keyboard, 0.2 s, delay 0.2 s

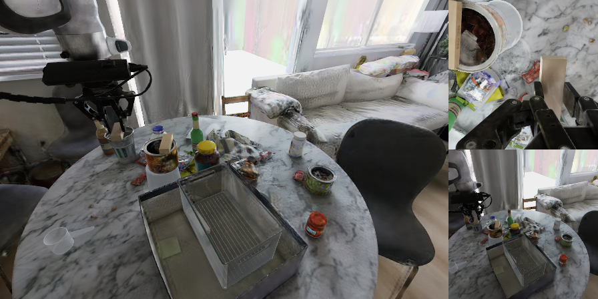R -278 260 465, 3 100 1, -96 3 -27, 25. Camera 504, 1 58 82, 100 -1 0

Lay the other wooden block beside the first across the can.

> d19 r1 s4 e2 x25
